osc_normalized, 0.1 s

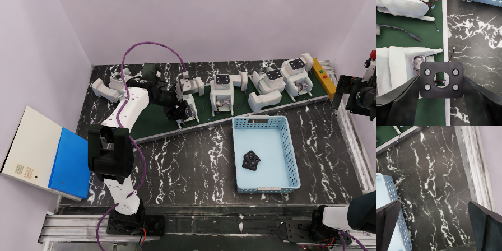R 332 -381 264, 68 -16 -72, -23 -97 0, 89. L 389 150 147, 21 -75 -62, -97 -25 -2, 53. Camera -182 65 968, 52 7 -85, 5 -100 -5

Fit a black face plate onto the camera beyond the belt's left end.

[0.000, 0.000, 0.000, 0.000, 0.000, 0.000, -0.95, 0.021, 0.047, 0.002, 0.006, 0.000, 0.033, 0.00]
